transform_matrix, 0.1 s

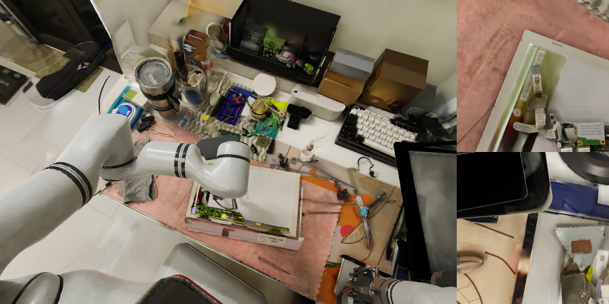R 263 -295 54, 2 -6 -100, -94 -33 0, 40. L 296 96 42, 6 5 -100, 67 -74 0, 38. Camera 159 16 752, 33 20 -92, 52 -86 0
right matrix: 0.328 -0.944 0.024 0.263 -0.943 -0.329 -0.058 -0.295 0.063 -0.004 -0.998 0.054; gripper: 0.040
left matrix: 0.737 0.673 0.058 0.296 0.671 -0.740 0.051 0.096 0.078 0.001 -0.997 0.042; gripper: 0.038

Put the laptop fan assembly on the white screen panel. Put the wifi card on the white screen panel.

right matrix: 0.329 -0.944 0.025 0.263 -0.942 -0.330 -0.059 -0.295 0.063 -0.004 -0.998 0.054; gripper: 0.039
left matrix: 0.745 0.667 0.033 0.300 0.666 -0.745 0.025 0.095 0.041 0.004 -0.999 0.045
